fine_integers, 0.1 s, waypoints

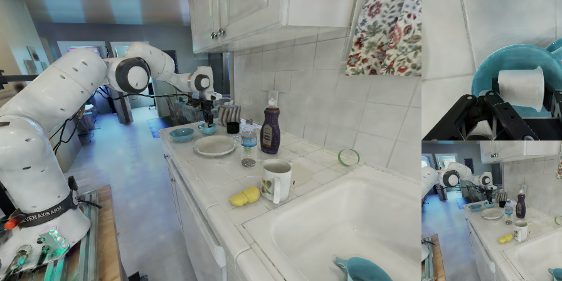R 722 291 41, 0 0 -100, 23 97 0, 49. Camera 217 -602 376, 46 80 -38, 85 -52 -7
72181,29102,4137,3664,31183,45,4851

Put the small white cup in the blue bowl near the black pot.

72019,29131,4508,3623,31200,58,848
